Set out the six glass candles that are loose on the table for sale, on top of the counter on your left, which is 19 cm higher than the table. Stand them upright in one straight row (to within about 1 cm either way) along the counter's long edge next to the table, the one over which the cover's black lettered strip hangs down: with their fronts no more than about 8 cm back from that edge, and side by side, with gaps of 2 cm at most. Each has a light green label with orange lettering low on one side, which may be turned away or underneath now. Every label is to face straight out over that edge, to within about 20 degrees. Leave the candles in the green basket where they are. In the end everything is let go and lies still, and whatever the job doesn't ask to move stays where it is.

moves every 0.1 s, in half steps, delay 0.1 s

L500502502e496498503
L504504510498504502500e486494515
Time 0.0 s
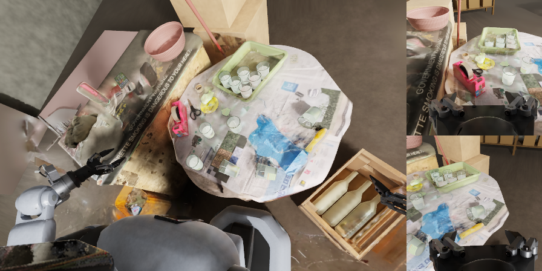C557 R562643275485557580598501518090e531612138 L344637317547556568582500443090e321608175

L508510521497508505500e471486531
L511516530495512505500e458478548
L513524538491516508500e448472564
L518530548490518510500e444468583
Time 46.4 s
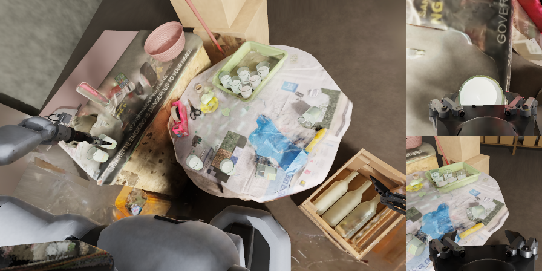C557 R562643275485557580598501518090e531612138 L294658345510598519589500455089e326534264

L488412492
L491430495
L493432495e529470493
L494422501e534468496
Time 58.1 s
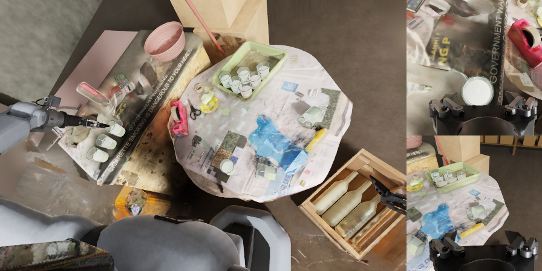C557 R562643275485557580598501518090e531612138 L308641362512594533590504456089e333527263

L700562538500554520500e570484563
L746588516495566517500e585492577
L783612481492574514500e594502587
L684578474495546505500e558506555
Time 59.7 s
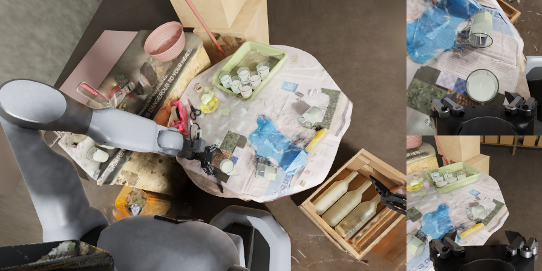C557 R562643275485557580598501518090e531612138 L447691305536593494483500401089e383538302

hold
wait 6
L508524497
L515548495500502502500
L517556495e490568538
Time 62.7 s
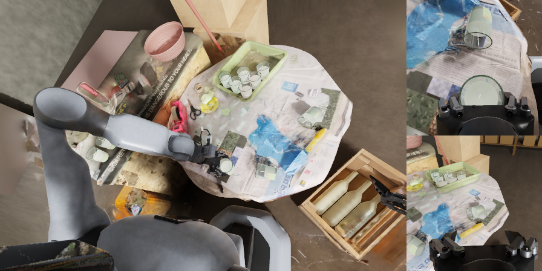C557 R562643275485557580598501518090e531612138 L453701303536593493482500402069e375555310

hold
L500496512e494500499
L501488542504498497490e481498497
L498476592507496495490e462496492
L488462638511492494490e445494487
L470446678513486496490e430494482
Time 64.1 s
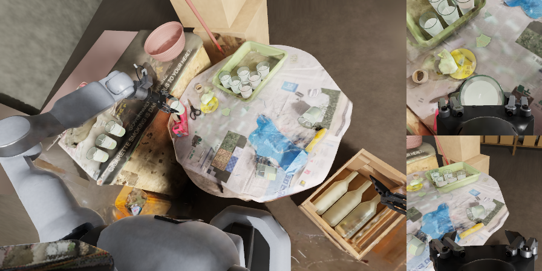C557 R562643275485557580598501518090e531612138 L392664383532593517518511402070e333558293

L234416535495452497490e426528436
L256434500493454495490e439528442
L293448479492460491490e450526448
L332462469494466491490e460524456
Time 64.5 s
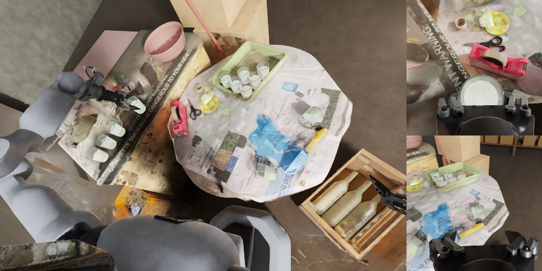C557 R562643275485557580598501518090e531612138 L340651387528594521547505412070e319564281

L377472469497474492490e472518466
L429482480497484496490e484510480
L473488497500492498490e495504495
L499492504
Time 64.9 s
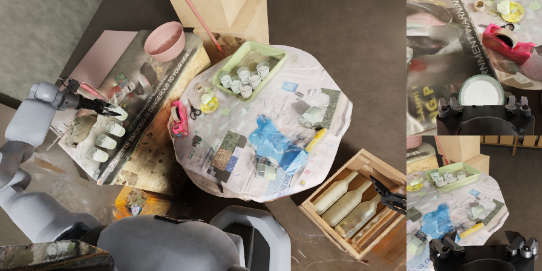C557 R562643275485557580598501518090e531612138 L318647381529593522560500420070e314568275

hold
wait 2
L498528498500502500490
L495558497500506500490
L492574491500506502490
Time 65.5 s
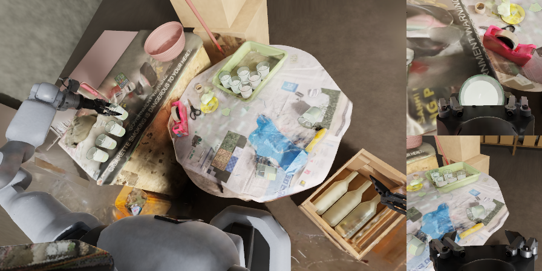C557 R562643275485557580598501518090e531612138 L319649382530593522560500420070e313568275

L495550493
L501526496
L504510501500502498522
L502504502500502500522
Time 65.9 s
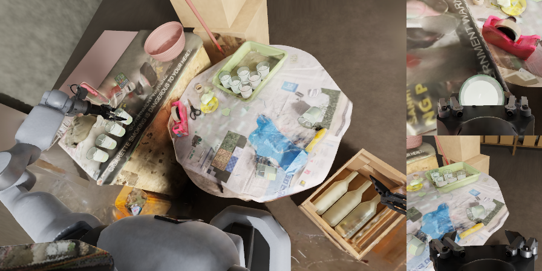C557 R562643275485557580598501518090e531612138 L318658381530593522558500419070e313571275

L498500502500500502518
L500500500500500500505
hold
hold
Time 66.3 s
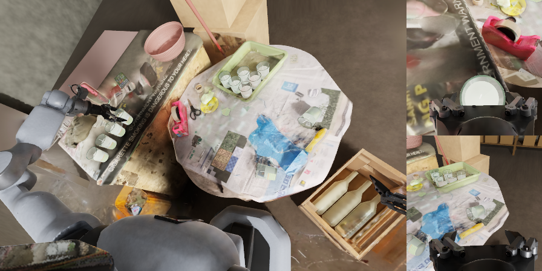C557 R562643275485557580598501518090e531612138 L318658381530593522558500419089e313571275

hold
L486460490
L475420482
L476422490
L483452495
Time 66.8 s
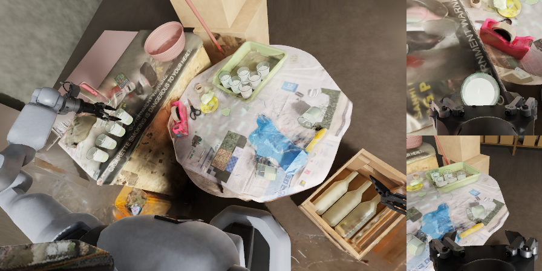C557 R562643275485557580598501518090e531612138 L316649379530593521557500418089e312569273

L491484494
L495496497e502488500
L497502496e504490501
L496500499
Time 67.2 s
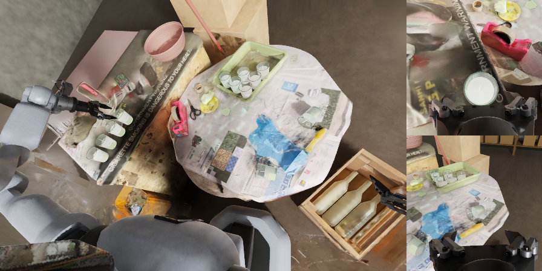C557 R562643275485557580598501518090e531612138 L314645378530593522558500419089e312567272

L500500500
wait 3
L512500508501504504500e505496505
L548500532508516509500e513486516
L604500563517532515500e526476530
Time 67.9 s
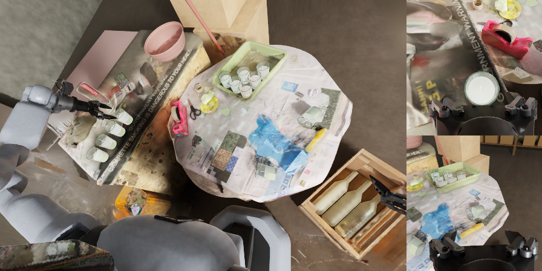C557 R562643275485557580598501518090e531612138 L315645380529593523557503418089e313566273

L662502577524546518500e538466540
L714506574527556518500e547462547
L753512555529560515500e556458551
L780518524530562507500e562460550
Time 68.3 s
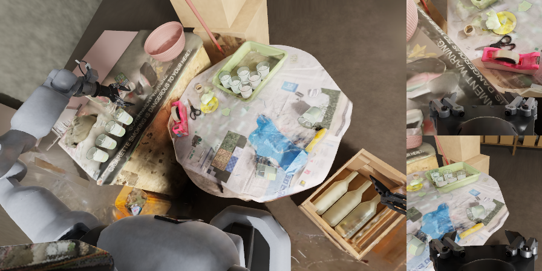C557 R562643275485557580598501518090e531612138 L350644396526591533526526407089e321559281

L784522489527562501500e563462548
L766530453520556499500e562468542
L730530433513548496500e557474535
L675526431509536492500e543482525
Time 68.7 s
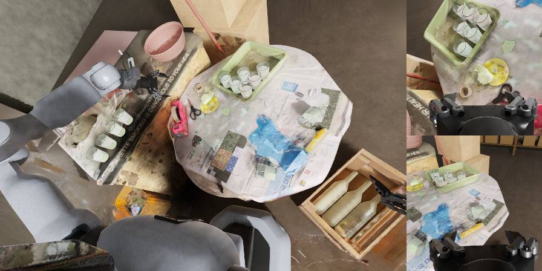C557 R562643275485557580598501518090e531612138 L405646394539584537489544411089e333552289

L603516449505522495500e525488514
L538512473500510498500e509496505
L507506493
hold
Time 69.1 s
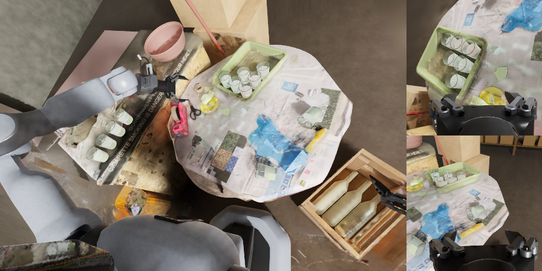C557 R562643275485557580598501518090e531612138 L424649385547582534478548415089e338550293

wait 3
L514520487500502500500e505504507
L554568452495510495500e516522524
L607632390486522490500e530548545
L648676324477528484500e541576562
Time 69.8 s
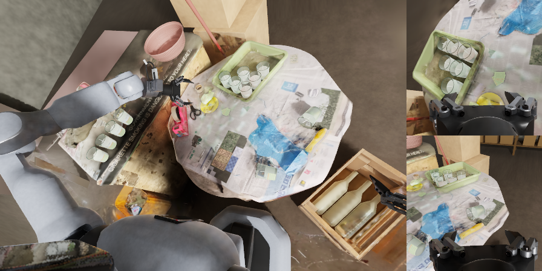C557 R562643275485557580598501518090e531612138 L431657380551581530476547415089e340553296

L670682265469530475500e548596565
L604608340479518483500e531562539
L596592319474516480500e530570533
L622580284472514468500e537594536
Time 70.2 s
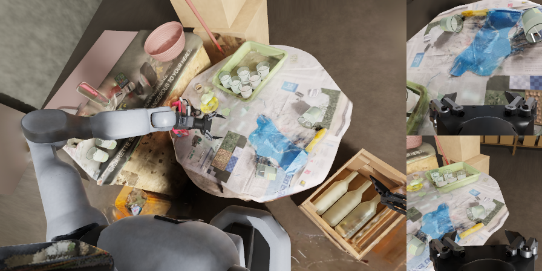C557 R562643275485557580598501518090e531612138 L457685345565576509468538413089e348568306

L582570309472512481500e529574527
L563536337475508484500e523564516
L572516353478502478500e523566514
L553518351477506484500e520560511
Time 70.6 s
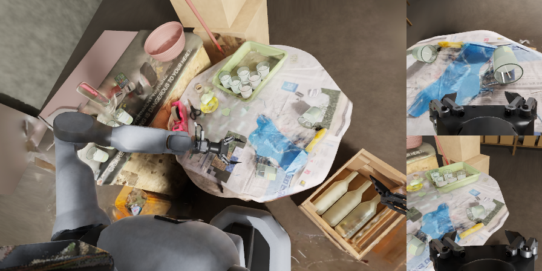C557 R562643275485557580598501518090e531612138 L474696311576564493468528410089e353581310

L519504436491502494500e507526503
L509494492
L504496499
L504496497
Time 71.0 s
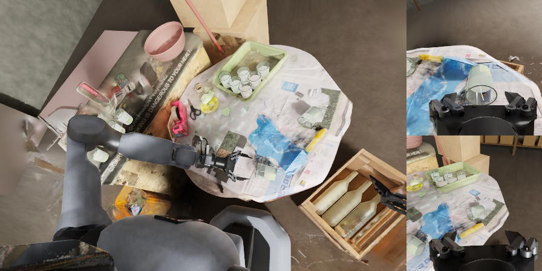C557 R562643275485557580598501518090e531612138 L478698298579560488468523408089e355588312

L504496499
L504496499
L502498498
L502498498
hold
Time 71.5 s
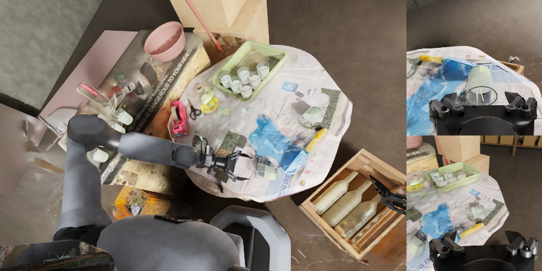C557 R562643275485557580598501518090e531612138 L478698297579560488468524408089e356588312

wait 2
L524518496
L547536492
L543536492
L536534498498498502500
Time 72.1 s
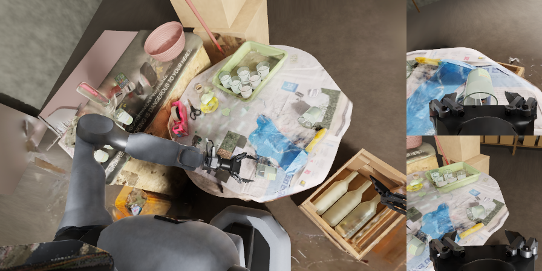C557 R562643275485557580598501518090e531612138 L484701295580559487468523408089e361592314

L536534500e557518512
L536532498500498500500e561512512
L524528498
L516526501500498502491
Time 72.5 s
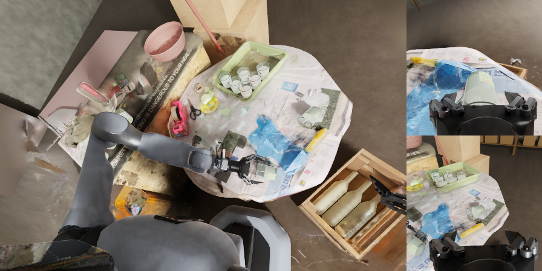C557 R562643275485557580598501518090e531612138 L492707294580559487469523408089e371596316

L516520501500498502491
L513512502502500500494e527498503
L505506503502500500465e519492503
L495506507500500502466
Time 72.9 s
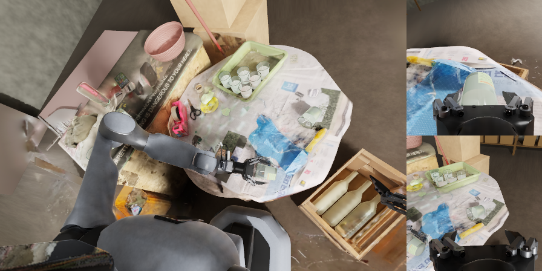C557 R562643275485557580598501518090e531612138 L495710293580559488469523408077e376598316

L495502509500498502476
L495502507500500502484
L495504507502500502484
L497502507502500500484
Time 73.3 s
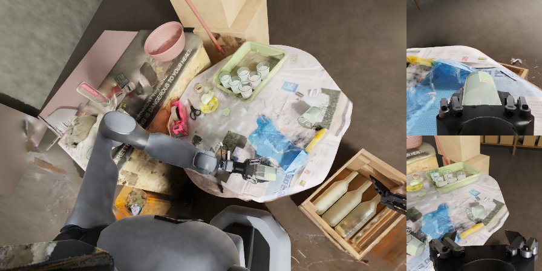C557 R562643275485557580598501518090e531612138 L495710293580559488469522408064e377597316

L497488505
L498472502
L502474500
L508482497
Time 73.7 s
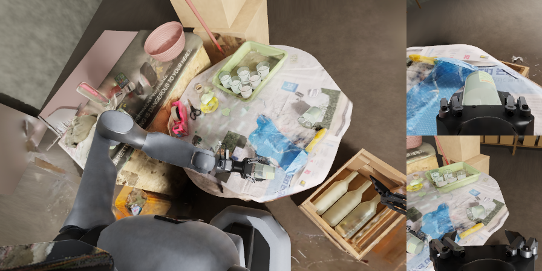C557 R562643275485557580598501518090e531612138 L494708295579560489469523408064e376595316

L506490497
L506490499
L506490499
L506492497
L506492497
L504494499
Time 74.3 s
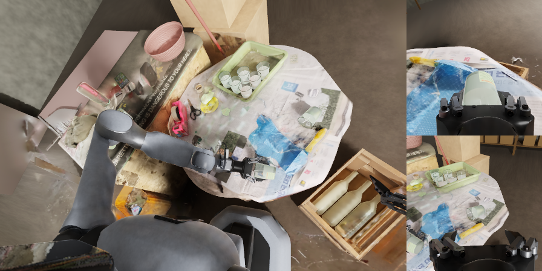C557 R562643275485557580598501518090e531612138 L494707294579560488469523408064e376595316

L502496500
hold
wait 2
L497496507501502504490e500490500
L483486521502506512490e496462503
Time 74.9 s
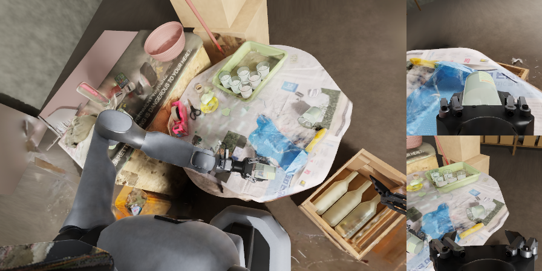C557 R562643275485557580598501518090e531612138 L495706294579560488469523408064e375593316

L465470545506512521490e492428501
L446450562507516527490e487398496
L434430573506514532490e483380487
L421416571504512536490e482374477
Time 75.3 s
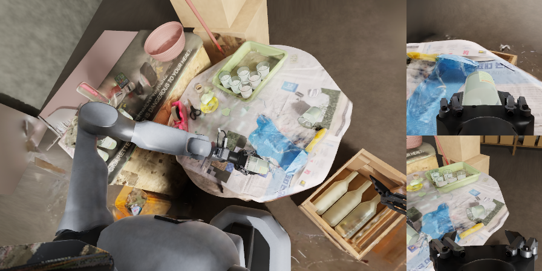C557 R562643275485557580598501518090e531612138 L486700301567572482456518412064e374579316

L419406559502508534490e480378469
L427406545499506531490e480394465
L440420529498504525490e484418466
L465446520500500514490e488450478
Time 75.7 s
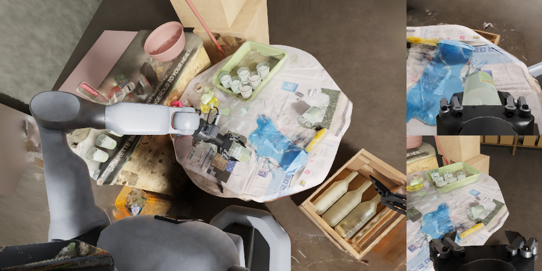C557 R562643275485557580598501518090e531612138 L471682310547585477448506415064e370557310

L486478511e494478489
L494498501
L496502499
L496502501
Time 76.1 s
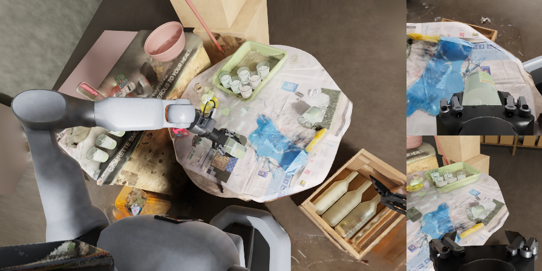C557 R562643275485557580598501518090e531612138 L468677312544587477447504415064e369552308

L496502501
hold
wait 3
L486508511501500504490e504498499
L448528542501498516490e516492499
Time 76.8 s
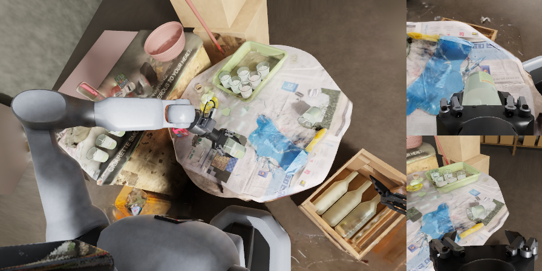C557 R562643275485557580598501518090e531612138 L467678312543587477448503415064e370552308

L394546588502494534490e535484500
L343544633504490548490e550478497
L300520667508488557490e562472493
L273480686511484565490e569470490
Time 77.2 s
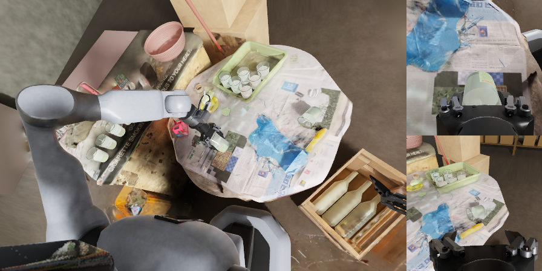C557 R562643275485557580598501518090e531612138 L443686329519596478452489413064e377548307

L267428689516480566490e573470485
L280376681519480564490e574470481
L309340659522480557490e568472480
L351332626521482549490e557478480
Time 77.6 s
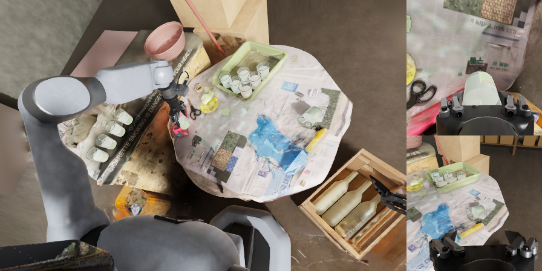C557 R562643275485557580598501518090e531612138 L397671362477596485471478407064e391543305

L398352589517486538490e544486484
L444404552512492522490e529492491
L478458524508498509490e513494494
L493490507
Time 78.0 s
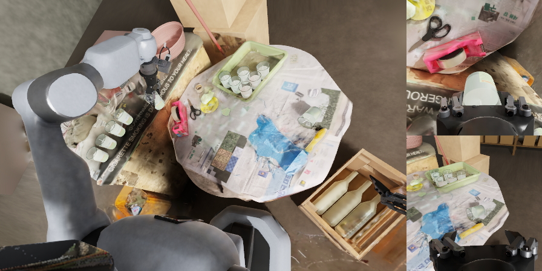C557 R562643275485557580598501518090e531612138 L379647377457590491484482403064e398540302

hold
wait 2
L487502506500496500490e499510506
L451512523502486500490e489530520
L404524541507474503490e476558537
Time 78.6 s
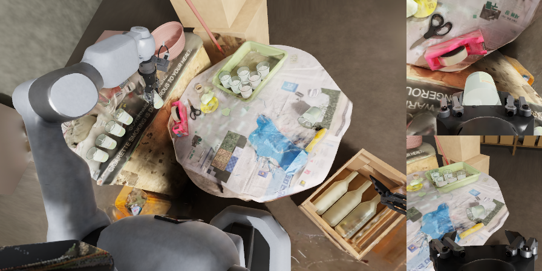C557 R562643275485557580598501518090e531612138 L377647379458590491486483402064e398542303

L357532554511464506490e464582549
L337532557514464510490e458600550
L330526558515470514490e455610546
L343520552513478516490e454612539
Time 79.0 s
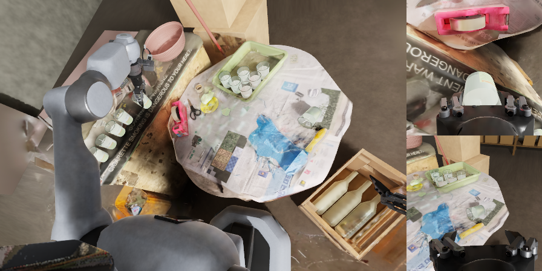C557 R562643275485557580598501518090e531612138 L351653389458590487509490401064e392557311

L370514543509486519490e458602528
L406510533507494517490e466580516
L445506524506500511490e481546507
L477502510e494516501
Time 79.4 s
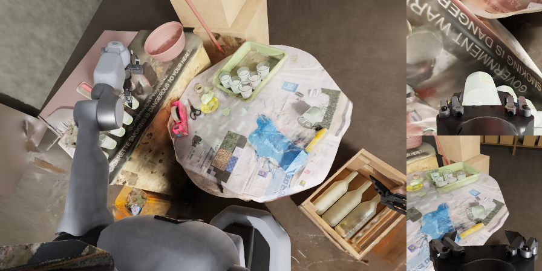C557 R562643275485557580598501518090e531612138 L328657396450586488519498402064e384575316

L492498503
hold
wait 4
L494518491
L489538482
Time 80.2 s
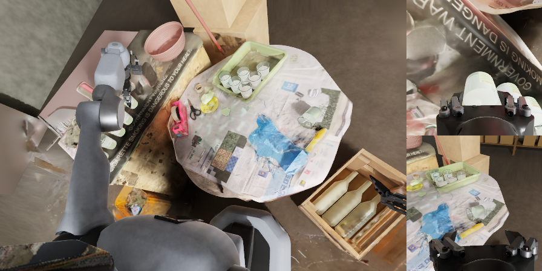C557 R562643275485557580598501518090e531612138 L326657398449585490518499402064e384576316

L494536479
L500522488
L504508499500500502528
L506506499498500500528
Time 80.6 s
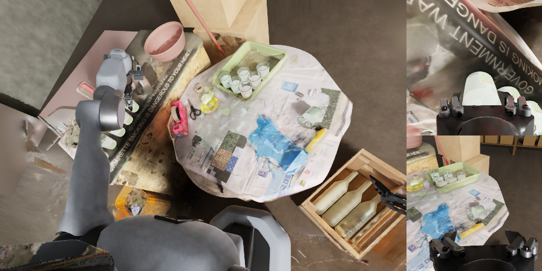C557 R562643275485557580598501518090e531612138 L324662395449585490519499402066e385575316

L506504499498500500522e496506501
L502506498500500500506
L506508497
L503504495
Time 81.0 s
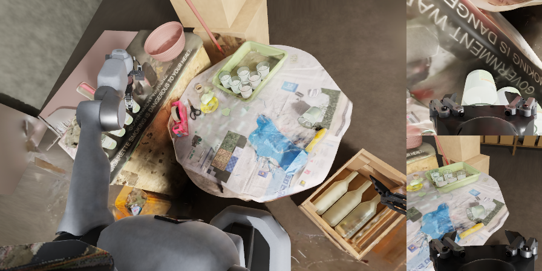C557 R562643275485557580598501518090e531612138 L324663395448585489518499402089e385576316

hold
L517476503
L532452507
L539438513
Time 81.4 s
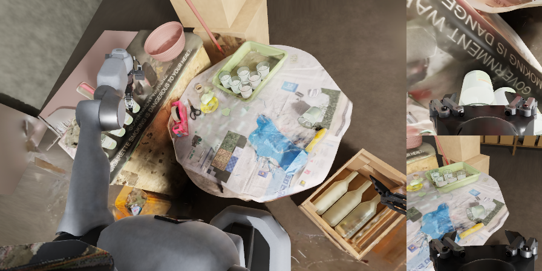C557 R562643275485557580598501518090e531612138 L326661395448585488519498402089e386575316

L535438512
L526450510
L522462508
L509482505
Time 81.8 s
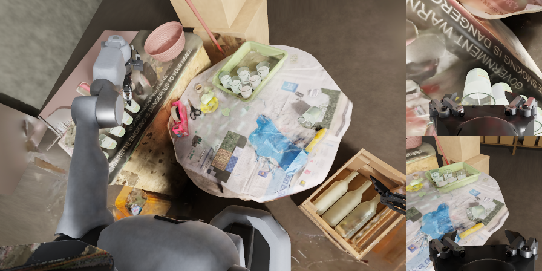C557 R562643275485557580598501518090e531612138 L333650396449585489519498402089e388570315

L503492504
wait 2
R498502502e504500501
R498506511500496498500e514496508
R494512521497490496500e531492517
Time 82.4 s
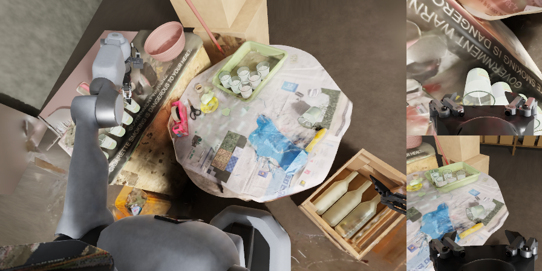C557 R562643276485557580598501518090e532611138 L334649397448585489518499402089e389570315

R492520534495486495500e545488527
R489526543495484493500e557484535
R485532551492480489500e565480545
R480538558492476487500e575476558
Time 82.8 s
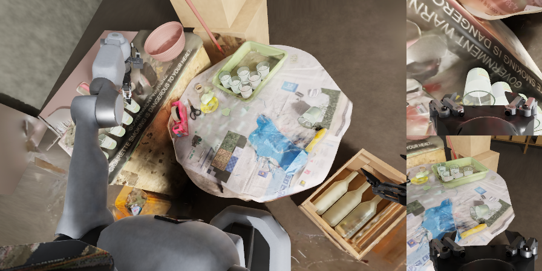C557 R559647283479561576596497529090e541608144 L334648397448585489518499402089e389570315

R475542563492472487500e579472569
R473552564489468486500e581466581
R467558569487466482500e584460595
R463562567486464478500e578456608
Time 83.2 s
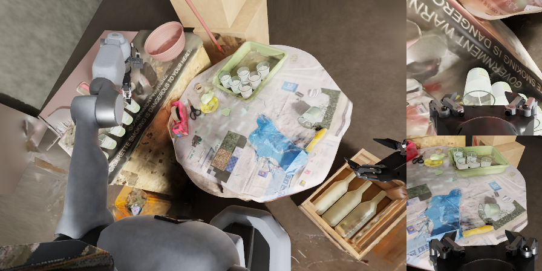C557 R554656296471569567587489549090e557602159 L334648397448585489518499402089e389570315

R459566566488460476500e571452617
R460570562487458474500e561448627
R461574558485458470500e551444639
R463576553484456468500e538440648
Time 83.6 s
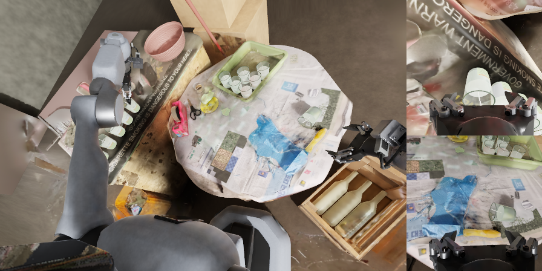C557 R546670309467580551566481573090e571592184 L334648397448585489518499402089e389570315

R466576547484454468500e523442652
R475576543486452466500e507438653
R485568541487452462500e490436654
R490562538487452462500e474438651
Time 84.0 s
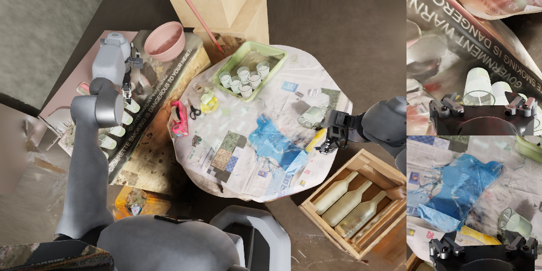C557 R539685319474591532531477592090e575580215 L334648397448585489518499402089e389570315

R494554538489452461500e459440647
R505546540489452461500e445444640
R509536539489452461500e434450631
R514526544491454461500e424454621
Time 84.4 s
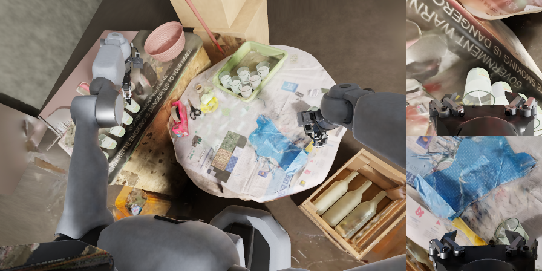C557 R538695327492598518491482598090e566568245 L334648397448585489518499402089e389570315

R514518546493456463500e417458608
R517508550493458463500e413464596
R517500550494460465500e413470584
R513494551494462468500e413474572
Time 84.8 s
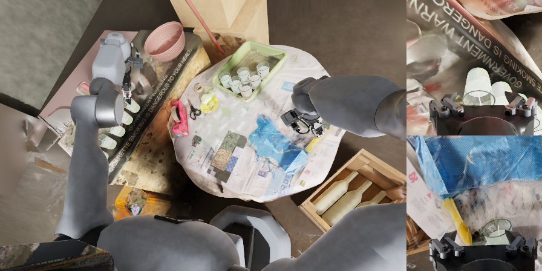C557 R540698336513598513457494590090e549560266 L334648397448585489518499402089e389570315

R511488549495466472500e419478559
R508484547497472474500e427482547
R507484541498476478500e436486538
R504486532499480482500e448490527
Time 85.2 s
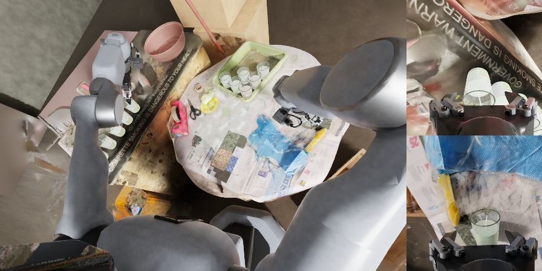C557 R541696346528595515437507577090e534556278 L334648397448585489518499402089e389570315

R504488526500486488500e463494519
R501492516499492494500e477496510
R503494508e490500504
R505496503
